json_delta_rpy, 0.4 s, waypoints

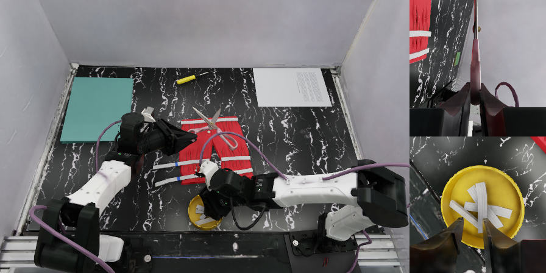R 118 34 60, 26 58 -77, 71 -66 -26, 25. L 294 73 194, 48 -82 -31, 24 -21 95, 9. Camera -171 92 945, 52 -7 -85, -10 -100 2

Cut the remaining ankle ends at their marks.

{"right": {"position": {"x": -1.4, "y": 1.5, "z": 55.7}, "rotation": {"roll": 8.9, "pitch": 2.5, "yaw": -2.1}}, "left": {"position": {"x": 1.8, "y": 0.1, "z": 47.2}, "rotation": {"roll": -4.3, "pitch": -8.7, "yaw": 0.1}, "grip": 0.00}}
